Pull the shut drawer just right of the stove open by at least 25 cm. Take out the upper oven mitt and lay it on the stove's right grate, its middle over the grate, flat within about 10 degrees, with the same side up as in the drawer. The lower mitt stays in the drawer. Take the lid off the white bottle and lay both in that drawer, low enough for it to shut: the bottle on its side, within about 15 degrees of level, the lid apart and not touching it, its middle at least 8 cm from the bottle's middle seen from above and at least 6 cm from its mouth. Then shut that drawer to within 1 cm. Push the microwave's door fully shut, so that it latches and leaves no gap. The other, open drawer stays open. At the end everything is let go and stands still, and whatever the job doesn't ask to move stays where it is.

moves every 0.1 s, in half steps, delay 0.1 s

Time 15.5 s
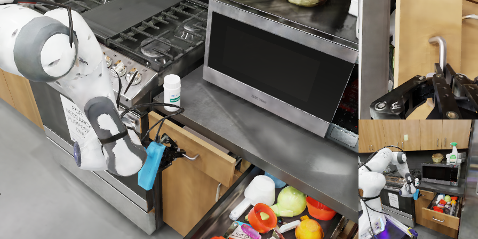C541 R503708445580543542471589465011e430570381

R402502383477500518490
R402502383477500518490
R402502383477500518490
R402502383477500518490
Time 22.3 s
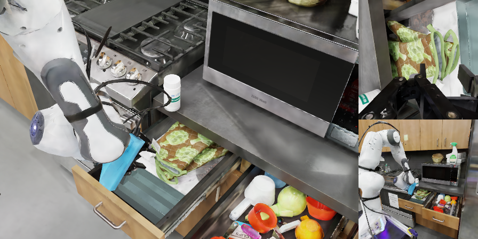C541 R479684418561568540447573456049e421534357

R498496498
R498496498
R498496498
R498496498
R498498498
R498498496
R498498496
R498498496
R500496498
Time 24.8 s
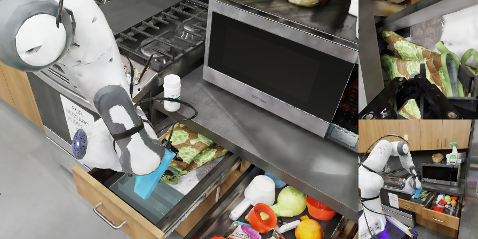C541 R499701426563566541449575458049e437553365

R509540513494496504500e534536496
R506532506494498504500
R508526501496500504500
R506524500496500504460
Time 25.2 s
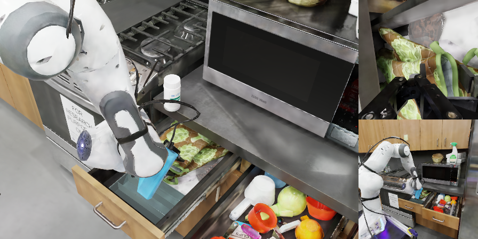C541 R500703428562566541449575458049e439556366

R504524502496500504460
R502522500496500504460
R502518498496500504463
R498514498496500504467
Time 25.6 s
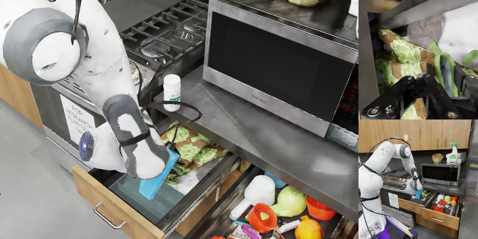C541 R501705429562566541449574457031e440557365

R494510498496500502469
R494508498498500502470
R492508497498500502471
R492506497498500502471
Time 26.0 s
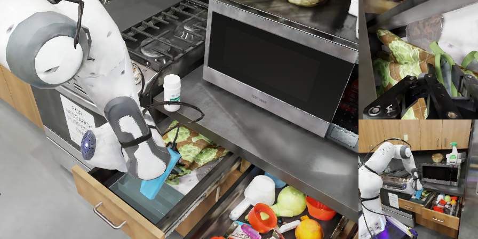C541 R501705429562567540448574456029e441558365

R492506497
R494506498
R494506498
R494506498
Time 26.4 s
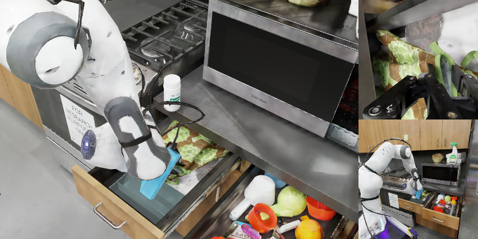C541 R501706429562568540448573456029e441558365

R489486491504500494490
R483466485509500487490
R472430470516504475490
R461396457522506465490
R452382445524506466490
R452372439524508470472
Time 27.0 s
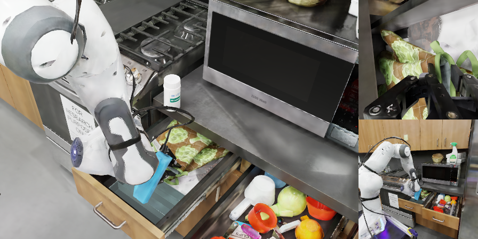C541 R497704425568561541454579459027e439555365

R454370437524508474473
R456372435522508477475
R456374433519508481476
R456378433517508485477
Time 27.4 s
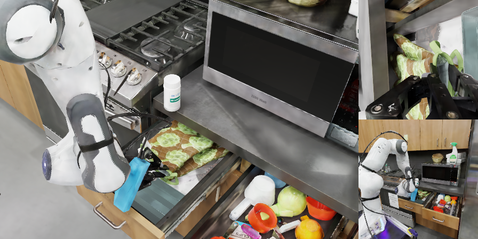C541 R489696417574553542461584463022e433547363

R456378435515506489478
R458378435511506493479
R458378437508504497490
R456380437506504500490
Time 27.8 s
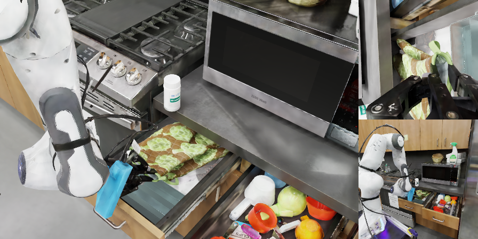C541 R482688407575553540461584462021e427538358

R454382437504504502490
R456382435504504502490
R458384433502502502490
R461386431500502502490
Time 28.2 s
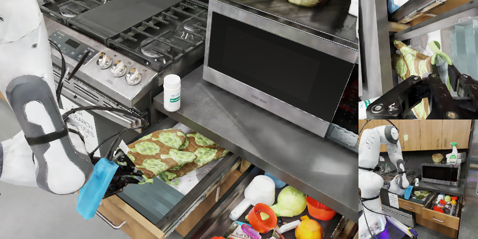C541 R473680399571559538455580460020e418529349

R463378429500502502490
R467372428500502500490
R478342438504502498490
R495362454507502492490
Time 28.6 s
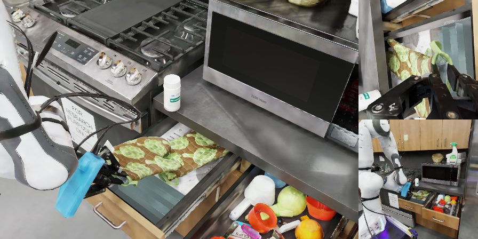C541 R465671391565567535449574455020e406520337

R503342462509502491490
R510328473513502489490
R514358477513502489490
R519344483515502485490
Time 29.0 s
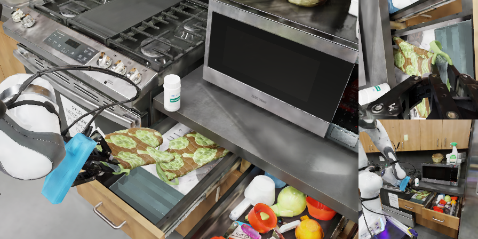C541 R462655388563569537448572454019e390516321

R522338496519502481481
R525326510523502480481
R526358508521502479481
R530358524526502476490
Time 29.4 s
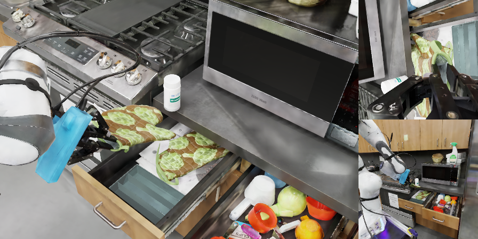C541 R463637390563565542450576457018e376517310

R536360537530500474490
R535372540530500474490
R531382542528500478490
R526414526523502482490
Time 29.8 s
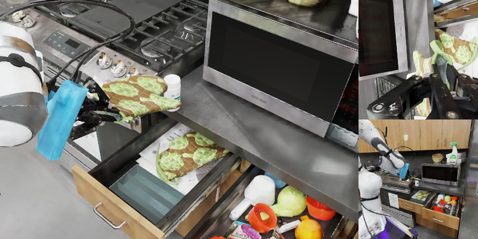C541 R465623396567556549458583463018e369519303

R523438510519504485490e489510461
R522454500515506489490e490510465
R520460495513506489490
R520462493513506489490
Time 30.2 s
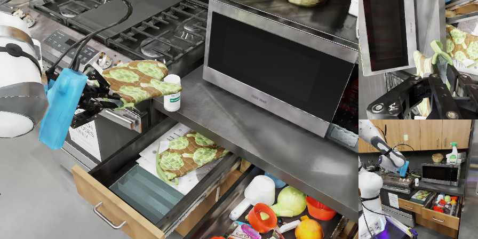C541 R466618399567553552460585466019e369519301

R520464493511506489490
R515470491511506491490
R507478490507504492490
R501490492504502496490
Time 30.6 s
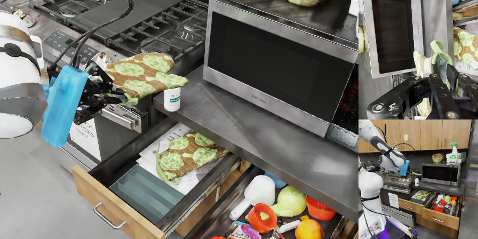C541 R468614399571548552462588470019e369520299

R496498496
hold
R500504500
R502504502
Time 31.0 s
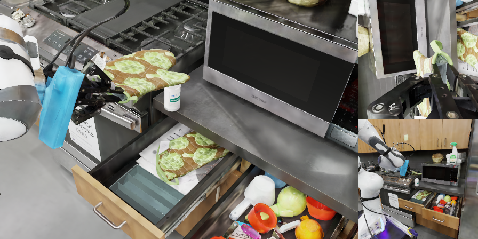C541 R468613398572546552464589472018e367521297

R502504502
R502504502
R502502504
R502502504
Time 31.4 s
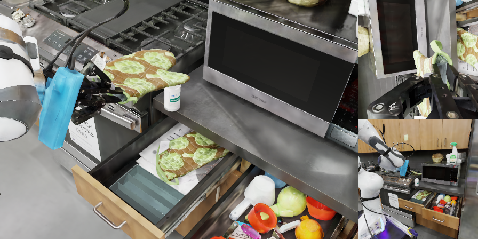C541 R468613398572546552464589472018e367521297

R502502504
R502502504
R498504526
R493504548500502500490
R489504575500502498490
R484506593500504496490
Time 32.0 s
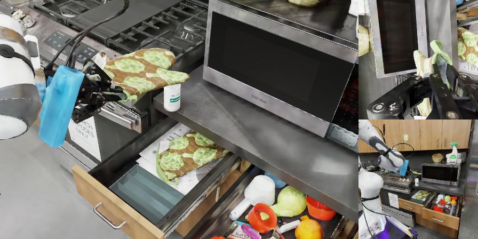C541 R468613400572545553464589473018e368520299

R483510601
R485512601496504496490
R487512599494504498490
R489512599494504498490
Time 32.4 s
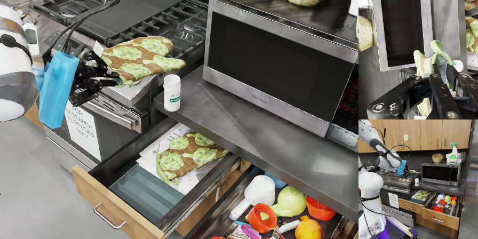C541 R464613414574543552465590476018e371518306

R489512599494504498490
R489512601494504498490
R489512601494504498490
R487512603494504498490
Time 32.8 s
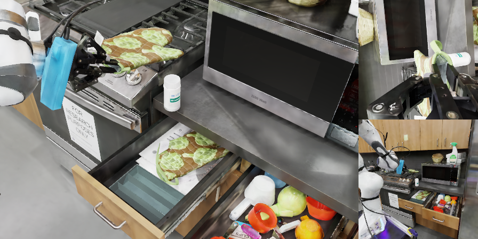C541 R462613427576541551466591476018e377517315

R487514605494504496490
R487514605494504498490
R489516605494502498490
R491516606494502498490
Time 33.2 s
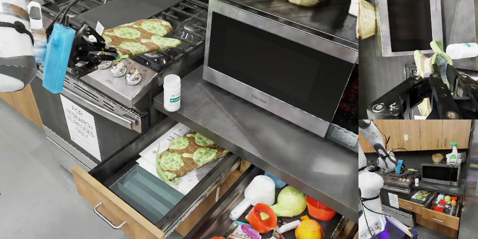C541 R459614441578539549468592477018e384516324

R495518606494504498490
R495518606494504500490
R497520608494504500490
R499520608494504500490
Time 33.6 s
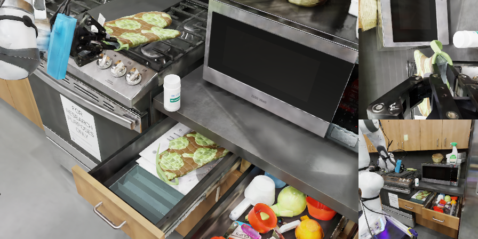C541 R458614455579538549469593478018e392518334

R503522606494504500490
R505522607494504500490
R509524607494504502490
R511524607494504502490
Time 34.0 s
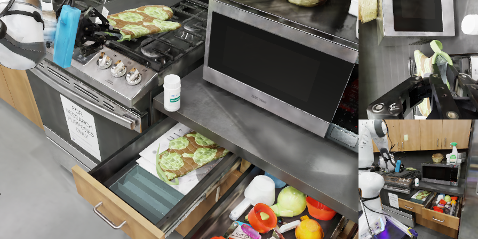C541 R458616470580536548470593479018e400522345

R515524605494504502490
R519526606494502502490
R523526604494502502490
R527526602494502502490
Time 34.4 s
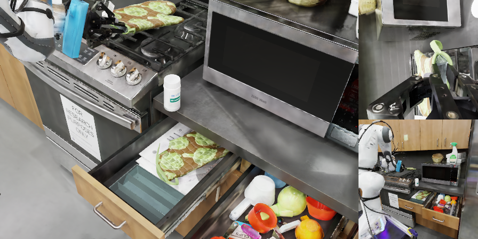C541 R460618483581536547471593480018e407528355

R533526602494502502490
R537526601494502502490
R541526601494500502490
R543526601494500500490
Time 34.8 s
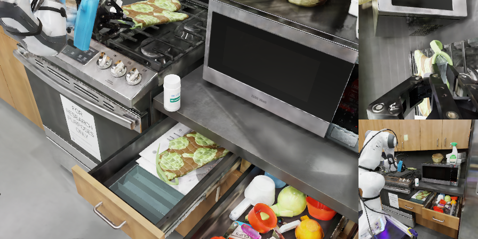C541 R464621496581536546470593480018e413536365

R543526601494500500490
R541526603
R538538597
R534550591
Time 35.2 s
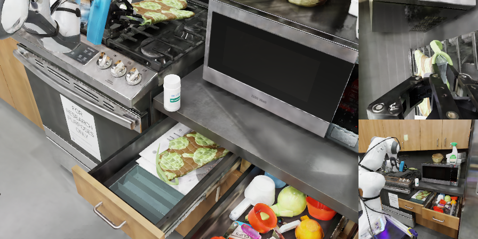C541 R470624509581537546470593479018e417547373

R522572566
R511586545
R500592522
R495590508
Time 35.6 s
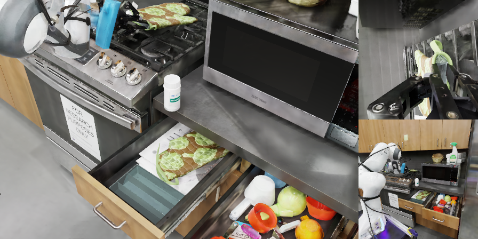C541 R473635517581538546469593478018e419558381

R494574502
R492566497
R492552495
R494538496
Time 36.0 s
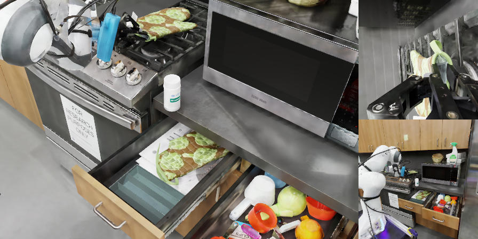C541 R472644517581536546471593480018e419563384

R496528498494498502490
R498522498494498502490
R498522498494498502522
R498520498494498502522
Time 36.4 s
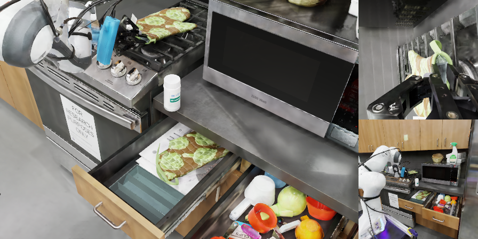C541 R472645517581536546471593480018e419564384

R498520498494498502522
R498512500496498502514
R500496502
R500486504
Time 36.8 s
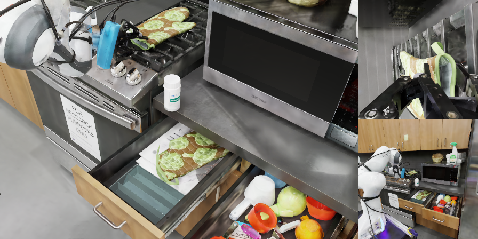C541 R471650516581537545470593477040e419565385

R500486504
R500490500
R500494498
R500496496
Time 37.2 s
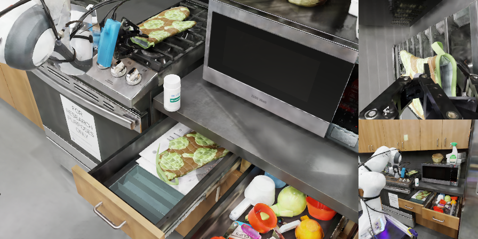C541 R472648517581537546470593477040e419565385

R498496496
R498496496
R483490487
R467484478
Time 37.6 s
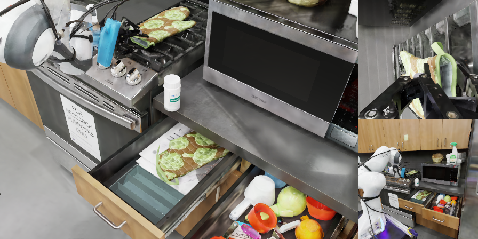C541 R472648517581537546470593477040e419565385

R457474461500502506500
R450464444501506510500
R471458430502512522510
R493454419506518534510
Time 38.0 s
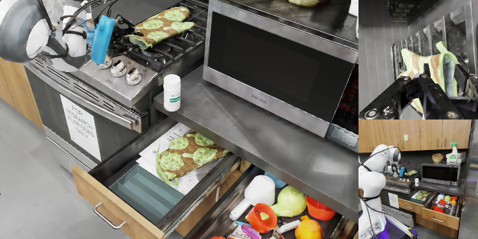C541 R467645515580540545467591477041e418560382

R514456413507520543516
R526460412507520547508
R528468412507520549514
R526474414505520548507
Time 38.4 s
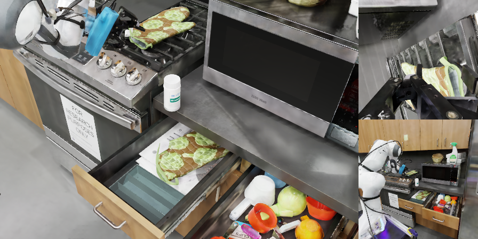C541 R469638505574555539446583485059e420550375

R524488419505520548510
R523500423505518548500
R527514430505518548507
R531524432503518548500e533482452
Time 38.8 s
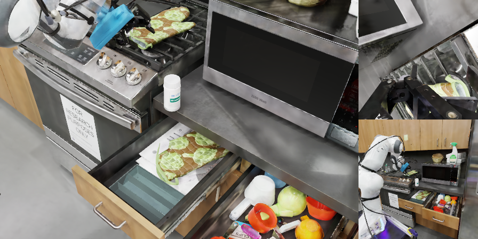C541 R475635495562571533426567495070e425543366

R533528434503518548505e537490456
R532530438505518548500
R530528440505518548505
R530528442505518548500
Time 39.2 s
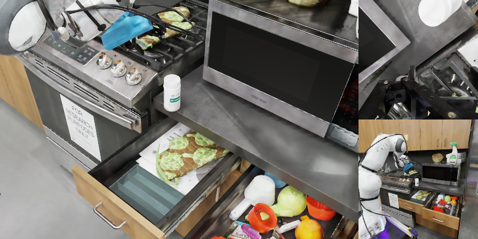C541 R482638486546584530412547505076e430542360

R530530444505518548505
R525532454505516546500
R516530467505512538500
R510530475504510534500
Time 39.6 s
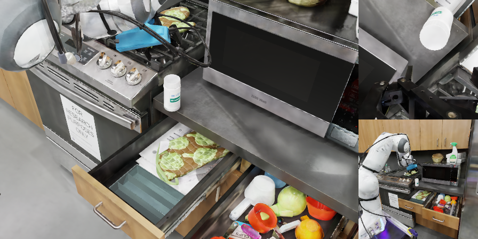C541 R489640477530591528405526516081e436542353

R505526482502508530500
R503522484502506526500
R503518486500504524500
R503516488500504522500
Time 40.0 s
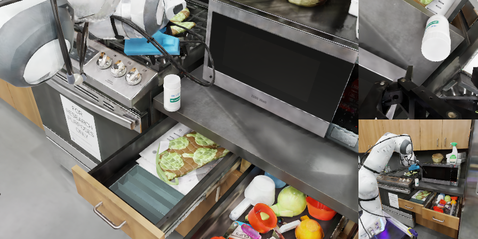C541 R492643473520593530403513522081e440544350

R503514488499504520500
R505512490499504520500
R505512490499504520500
R502510494499502516500
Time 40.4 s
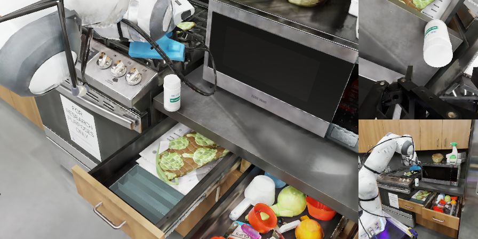C541 R493644471514594530403506525081e443545348

R500508498499500512500
R496506502497498510500
R494506502497498508500
R492504503497498508500
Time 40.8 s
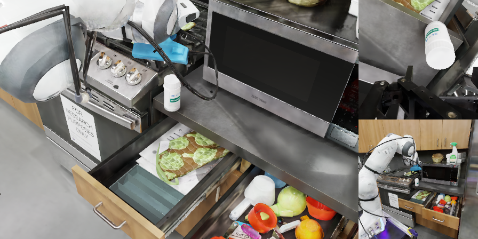C541 R494645470511595531404503526081e445546347

R494504502497498508500
R496504502498498506500
Re504506502
hold
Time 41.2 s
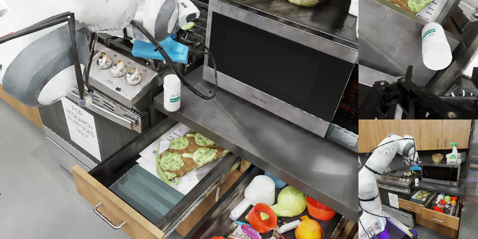C541 R493645470508595530403500525081e446547346

hold
hold
hold
hold
